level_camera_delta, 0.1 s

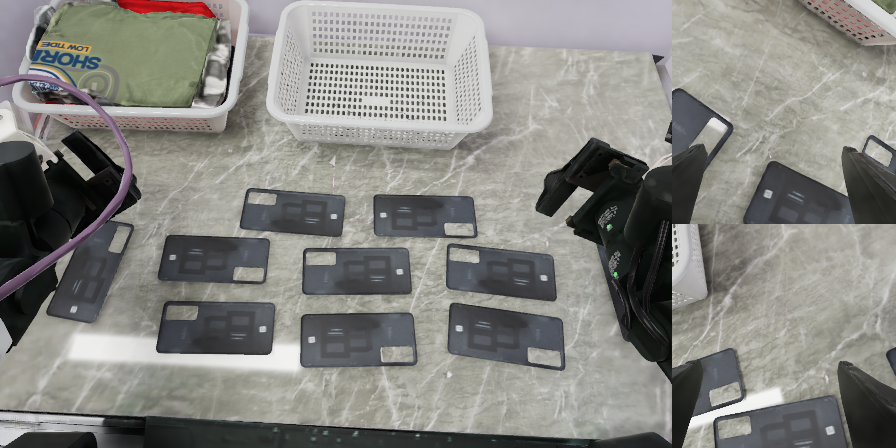R 310 519 314, 19 38 91, 93 23 -29, 86. L -304 551 329, -17 52 84, 86 -34 38, 85. Camera 702, 0 89 46, 100 0 0

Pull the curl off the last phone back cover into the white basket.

done
